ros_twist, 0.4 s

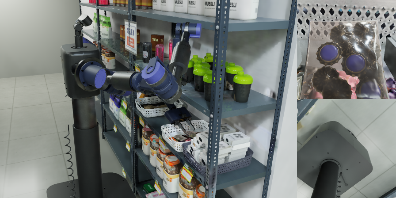R 281 -543 427, -2 2 -100, -70 -72 -1, 90. L 530 -267 92, 13 -90 -41, -99 -14 0, 58. Camera -294 -1656 876, 35 87 -34, 93 -37 0

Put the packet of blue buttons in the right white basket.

right_twist: {linear: {x: 0.000, y: 0.000, z: 0.000}, angular: {x: 0.00, y: 0.00, z: 0.00}}
right_gripper: {position: 0.090}
left_twist: {linear: {x: 0.001, y: -0.027, z: -0.045}, angular: {x: 0.26, y: 0.05, z: 0.01}}
left_gripper: {position: 0.017}
